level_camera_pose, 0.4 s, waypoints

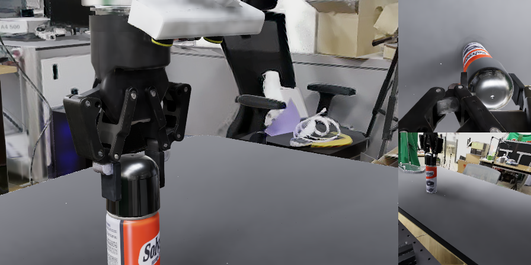R -63 186 568, 0 100 -3, -68 -2 -74, 52. Camera 355, 0 23 97, 100 0 0
R484547392500600497432498426052

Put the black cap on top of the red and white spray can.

R484553393500600500432500426012
